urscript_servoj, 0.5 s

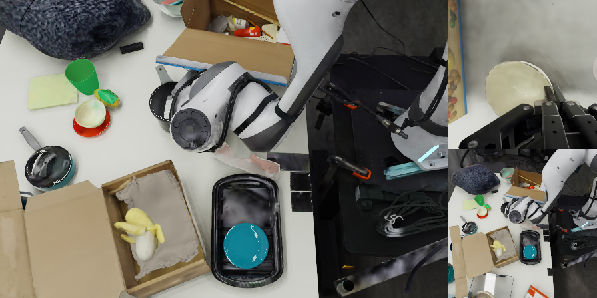R joints 4 25 8 -124 -47 129 53, 515 8 29, -4 -53 -85, 7 84 -53, 5. Camera 438 498 854, 6 -46 -89, -100 -7 -3
servoj([0.0775, 0.4391, 0.1334, -2.1611, -0.8171, 2.2468, 0.9287])
rq_move(241)

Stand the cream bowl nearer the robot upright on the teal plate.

servoj([0.1002, 0.3689, 0.1567, -2.2194, -0.8158, 2.2432, 0.9074])
rq_move(255)
